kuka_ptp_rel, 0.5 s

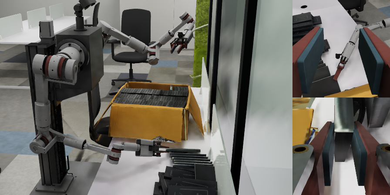R joints 83 -98 -81 -89 64 50 -17, 455 -116 44, 69 62 -36, 1 -51 -86, 14. L joints -146 -66 117 -91 -114 93 53, 485 149 515, -30 -89 -36, -94 34 -7, 32. Camera 519 -1712 919, -10 93 -34, 99 10 0

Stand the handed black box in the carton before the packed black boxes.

R: PTP_REL {A1 -0.05, A2 2.67, A3 -0.89, A4 -6.53, A5 -2.30, A6 2.18, A7 6.51}
R: GRIP(7.7)
L: GRIP(35.9)
